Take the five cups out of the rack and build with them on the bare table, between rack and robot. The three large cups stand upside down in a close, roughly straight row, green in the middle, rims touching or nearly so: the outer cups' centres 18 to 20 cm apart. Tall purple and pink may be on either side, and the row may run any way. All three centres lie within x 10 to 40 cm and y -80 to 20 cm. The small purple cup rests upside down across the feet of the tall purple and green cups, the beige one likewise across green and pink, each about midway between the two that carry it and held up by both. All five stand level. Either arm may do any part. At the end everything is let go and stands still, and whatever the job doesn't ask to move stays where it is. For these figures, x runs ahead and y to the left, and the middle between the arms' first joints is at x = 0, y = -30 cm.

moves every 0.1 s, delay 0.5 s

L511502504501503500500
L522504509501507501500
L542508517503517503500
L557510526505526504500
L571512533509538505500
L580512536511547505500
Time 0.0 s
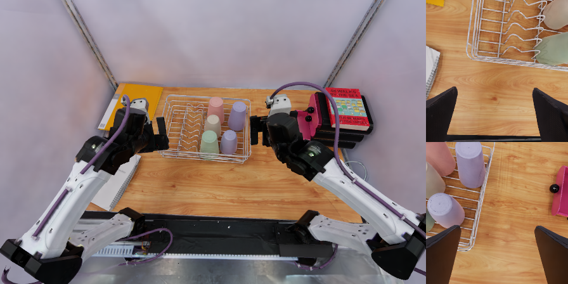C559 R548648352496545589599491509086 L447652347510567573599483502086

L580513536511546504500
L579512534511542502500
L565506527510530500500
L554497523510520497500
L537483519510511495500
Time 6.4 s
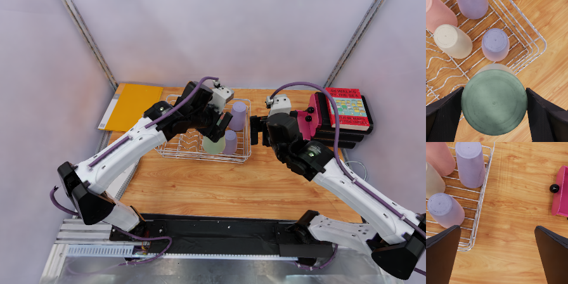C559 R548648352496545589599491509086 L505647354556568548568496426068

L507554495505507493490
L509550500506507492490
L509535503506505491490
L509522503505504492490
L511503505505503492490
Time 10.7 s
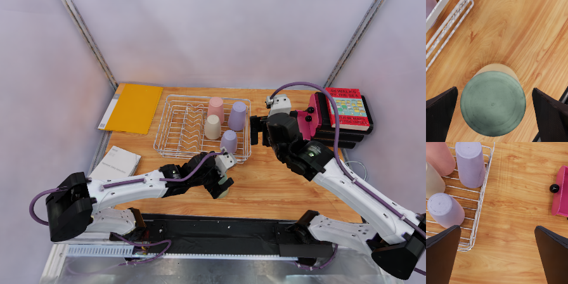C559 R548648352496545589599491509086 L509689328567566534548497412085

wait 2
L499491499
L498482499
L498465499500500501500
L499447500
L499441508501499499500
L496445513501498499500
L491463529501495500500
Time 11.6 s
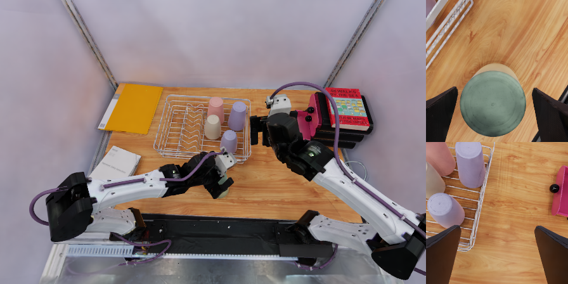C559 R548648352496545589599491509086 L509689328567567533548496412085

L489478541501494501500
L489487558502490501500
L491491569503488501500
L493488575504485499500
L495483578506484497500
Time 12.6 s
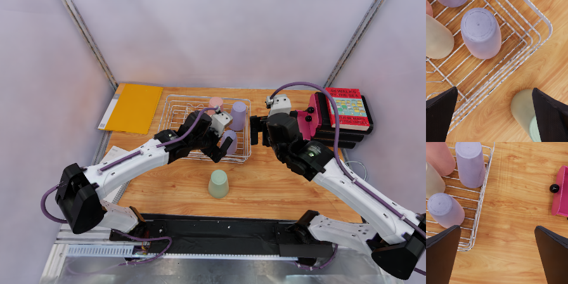C559 R548648352496545589599491509086 L505669357559565547566495425085

L495491577507486497500
L496492560506491498500
L497491546506494498500
L499488527505496499500
L500486515505498499500
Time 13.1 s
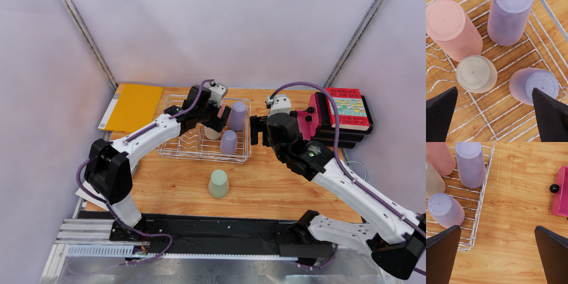C559 R548648352496545589599491509086 L503668388550561562580495440085

L501485508505499499500
L501487505504499500500
L500487505504499500500
L500488505504499500500
L500489504504499500500
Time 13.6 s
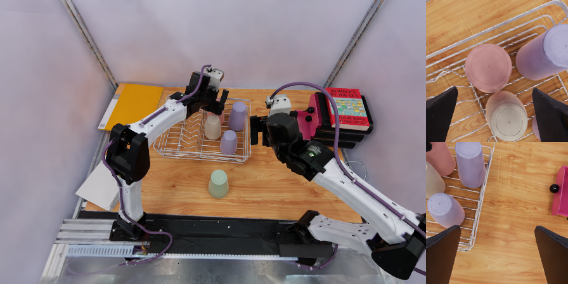C559 R548648352496545589599491509086 L501670407545558568585495448085

L500492503
L500494502
L501494502
L501495501
L501496500
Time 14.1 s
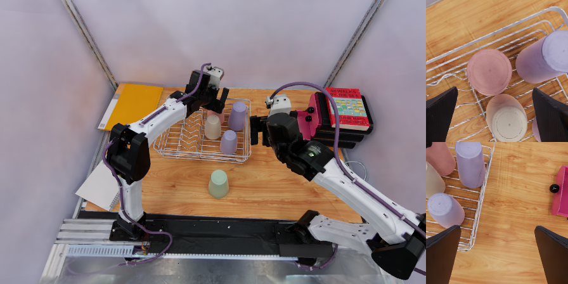C559 R548648352496545589599491509086 L501668408545557568585495448085

L501499499
hold
hold
hold
hold
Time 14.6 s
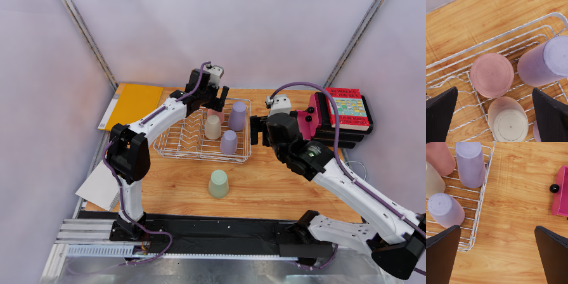C559 R548648352496545589599491509086 L501667409544556570586496449085

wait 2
L501506503
L501512507
L503521511
L505531515
L506541517
L506546517
L504540514
L502531511
L500520508
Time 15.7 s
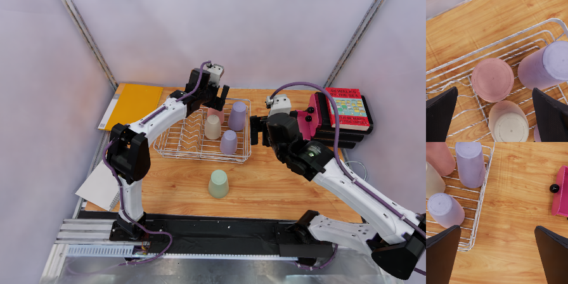C559 R548648352496545589599491509086 L501666410545553572586496449085

L499515505
L497516503
L496518502497499501500
L496519501496499501500
L496519501496499501500
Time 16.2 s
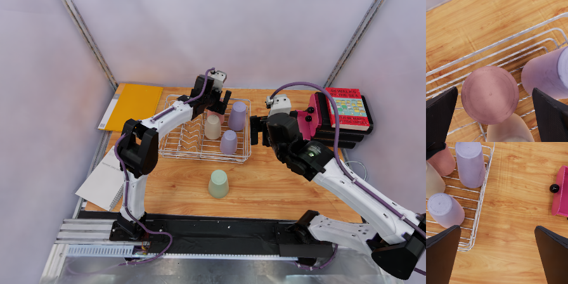C559 R548648352496545589599491509086 L504677415545555571586497449085

L496516500497499501500
L497509499
L498503499
L500498500
L501497500
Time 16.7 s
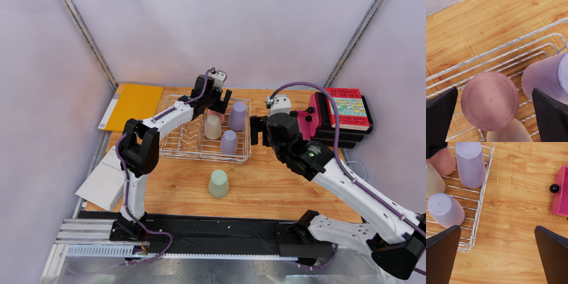C559 R548648352496545589599491509086 L504678416545554572586497449085

L501497500
L500498500
L500498500
L500498500
hold
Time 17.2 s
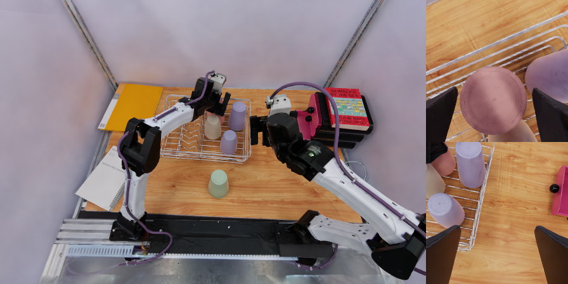C559 R548648352496545589599491509086 L503682416544556571586497449085

hold
L500498500
hold
L500498499500500500460
L501498499500500500460
L501498499500500500471
L501498499500501500478
L501498499500501500478
L501498499500501500478
L501488498
L502477496499500500490
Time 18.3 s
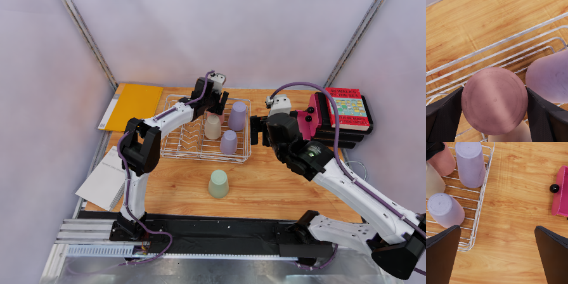C559 R548648352496545589599491509086 L503681416544556571586497450068

L503455496498500501490
L504434495
L505421497500501500490
L504426494
L502443488496502502490
L502459485495503503490
L501477479493504504490
L500488474492504505490
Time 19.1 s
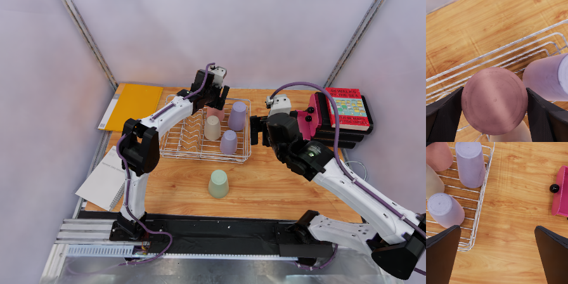C559 R548648352496545589599491509086 L504670417543556570586496450068

L498489468493505504490
L498482466496505503490
L498479457499506501490
L496470447501507500490
L493466438504508498490
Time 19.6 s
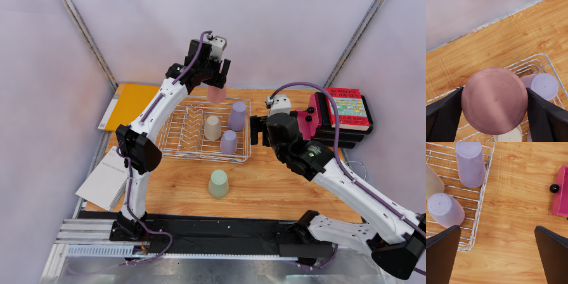C559 R548648352496545589599491509086 L503642416545551573586496449068

L493462439507508496490
L490473438507509496490
L491483439507509497490
L489493435507510497490
L487498431506511497490
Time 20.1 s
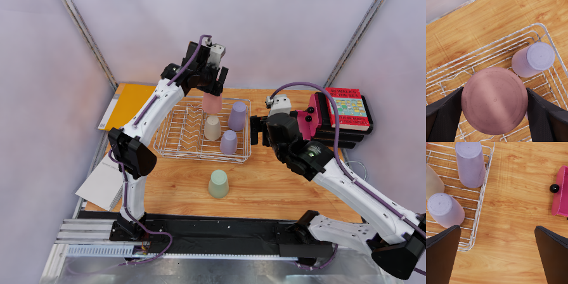C559 R548648352496545589599491509086 L500644404544561566585495447068

L484499426506512497490
L482497424507512497490
L483501424507512497490
L484509424506512497490
L488523434505511497490
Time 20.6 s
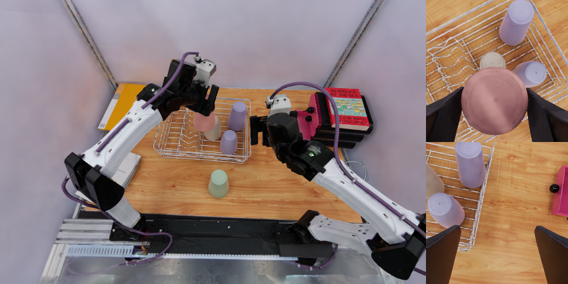C559 R548648352496545589599491509086 L492642378549561562581494442068

L491535444505510498490
L498551463504508498490
L503560478505506498490
L508562493504504497490
L511559501505503497490
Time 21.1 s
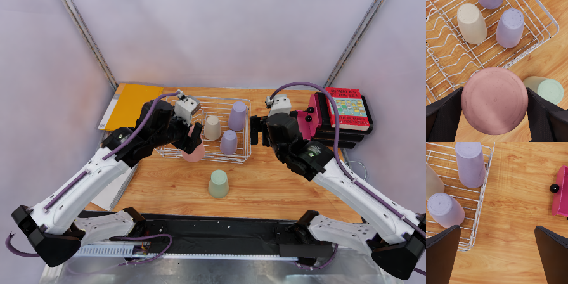C559 R548648352496545589599491509086 L483646347558557558573494432068

L512542506505502496490
L512530507506501496490
L512509508507501496490
L511498507506501496490
L509493506505501497490
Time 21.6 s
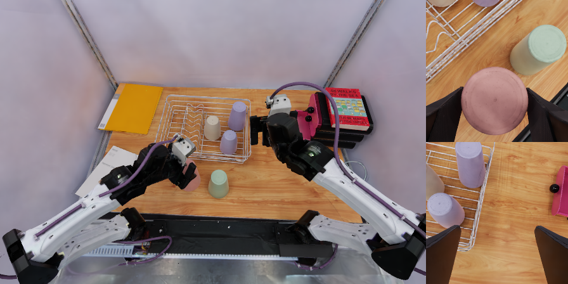C559 R548648352496545589599491509086 L480673330563560550566494425068

L507493505504501497490
L506496504503500499490
L505497503
L503499503
L502499502
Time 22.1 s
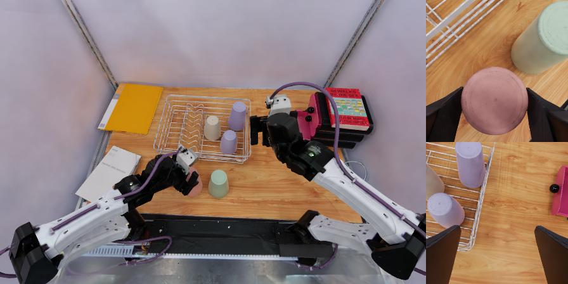C559 R548648352496545589599491509086 L481685330564558550565494424068

L500499502
hold
hold
hold
hold
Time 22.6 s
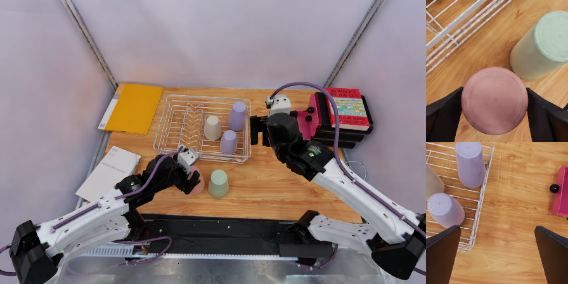C559 R548648352496545589599491509086 L482683331565556551564495424068

L502505499
L505509499
L505513499
L504515499
L502512500
L501509500
L501504500
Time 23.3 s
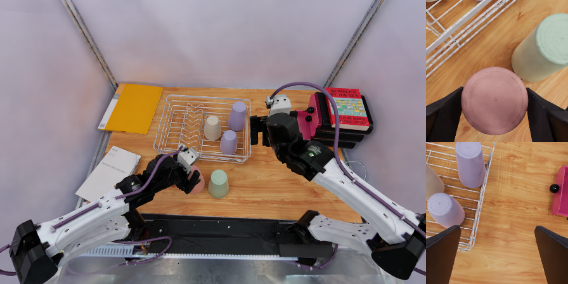C559 R548648352496545589599491509086 L483683332565555552565496424068

L501502500
L500502499
L500502499
L500502499
L500503499
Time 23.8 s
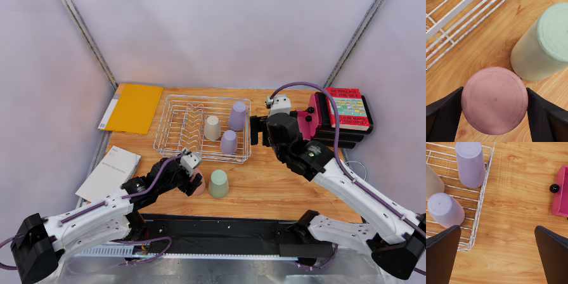C559 R548648352496545589599491509086 L484688331565556552564497423068

L500503499
L500502499
L499502499
L499502499
L499502499
L499502499
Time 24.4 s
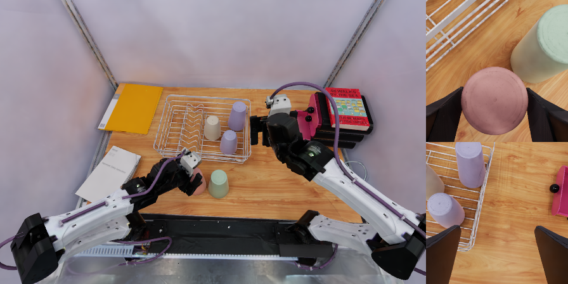C559 R548648352496545589599491509086 L484688332565555552565496424068

L499502499
L499502499500501500519
L499502499500501500519
L499502499500501500517
hold
L501497500
L501497500
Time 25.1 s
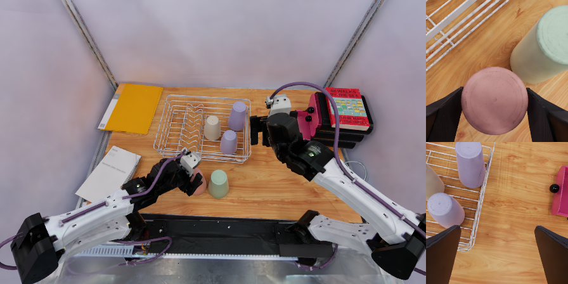C559 R548648352496545589599491509086 L484688332565555553565496424068

L501497500
L501497500
L501498500
L501498500
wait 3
R496502509499497500500 L500490500500500501500
R492505519499493500500 L499481500
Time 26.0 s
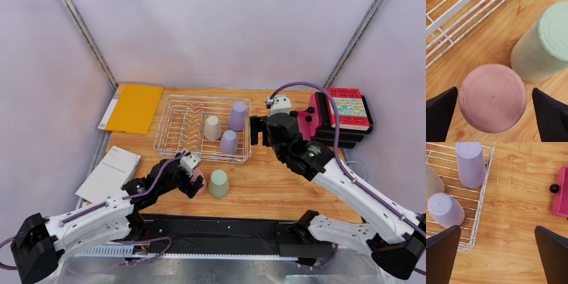C559 R548648352496545589599491509086 L484689331565555552565496424085

R485509532497485500500 L499464500
R480509543497478500500 L499451499499499501500
R475506546497470501500 L498452499
R470500546498465502500 L497461498498499503500
R467495545499461503500 L494484496496499504500
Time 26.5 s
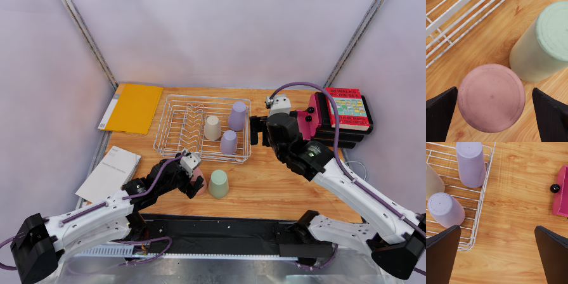C559 R547649353495546589599491510086 L484689331565555552564496423085

R467494544499459503500 L493498495495499505500
R467499546498457503500 L493506496496499505500
R469503547496457503500 L496504496497499504500
R472508546496461502500 L497501498498499503500
R474511543496465502500 L498500499
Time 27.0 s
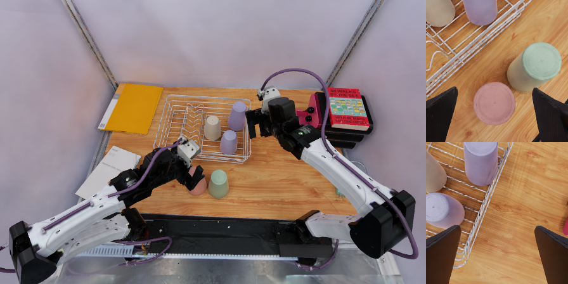C559 R545658367479557579594491532086 L486669333568550554564496423085

R478509534497474502500 L498499500
R482506527499482502500
R488500513500489502500
R493494503501492502500
R496491499501495503500
